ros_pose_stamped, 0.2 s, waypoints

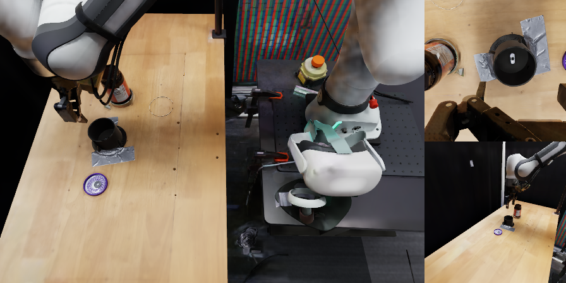R 661 106 174, 0 -2 -100, 2 100 -2, 84. Camera 320 480 745, 3 -46 -89, -100 -7 0
pose: {position: {x: 0.6612, y: 0.1060, z: 0.1742}, orientation: {x: -0.009, y: -1.000, z: 0.012, w: 0.002}}
gripper: {position: 0.0838}

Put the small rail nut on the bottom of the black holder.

pose: {position: {x: 0.6650, y: 0.1082, z: 0.1709}, orientation: {x: -0.004, y: -1.000, z: 0.000, w: 0.005}}
gripper: {position: 0.0880}
